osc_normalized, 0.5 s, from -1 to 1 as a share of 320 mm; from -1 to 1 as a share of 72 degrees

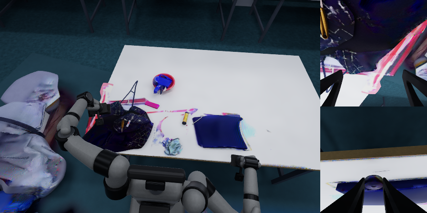R 251 -466 56, 36 -2 -93, 8 100 0, 26. L 454 406 160, 18 6 -98, -29 96 0, 89. Camera -138 -15 1204, 55 3 -84, 8 -100 1

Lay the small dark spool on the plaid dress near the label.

[0.030, 0.079, 0.057, 0.000, -0.001, 0.003, 0.63, 0.000, 0.000, 0.000, 0.000, 0.000, 0.000, -0.99]
